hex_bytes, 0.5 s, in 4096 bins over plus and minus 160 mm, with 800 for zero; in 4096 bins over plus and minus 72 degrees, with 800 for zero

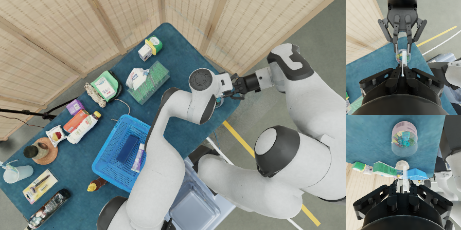R 252 820 199, -84 49 -22, 25 0 -97, 29. L 191 798 182, 33 94 8, 25 -1 -97, 3. Camera 1016, 0 99 10, 100 0 0

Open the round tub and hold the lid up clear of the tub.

8147FD6B980083A80088C6A580D7838018007FFFFF
